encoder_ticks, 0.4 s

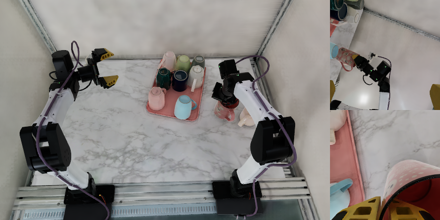R joints 9 96 79 -53 4 31, 377 -265 146, 34 -3 -94, -40 -91 -12, 7. L joints 6 94 73 1 68 -89, 431 187 311, 43 -89 -12, 34 3 94, 93. Camera -152 13 967, 50 -3 -87, -3 -100 1
2151,3136,2943,1441,2094,2401,7,2122,3123,2875,2061,2821,1037,93

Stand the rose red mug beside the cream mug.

2150,3148,2951,1382,2102,2365,0,2127,3135,2859,2047,2811,1038,93
